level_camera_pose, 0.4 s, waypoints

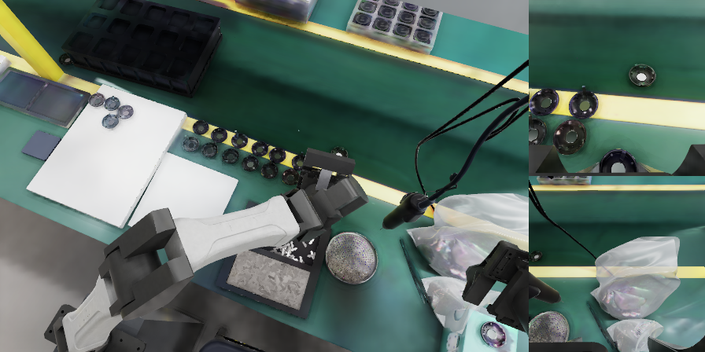R 349 535 61, 27 67 69, 93 0 -37, 73. L 111 734 278, 17 67 72, 96 4 -27, 39. Camera 762, 0 91 41, 100 0 0
R587634265527567569593500463073 L528684320517567572596504473039

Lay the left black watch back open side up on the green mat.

R587634265527567569593500463074 L528684320517565574597503475029
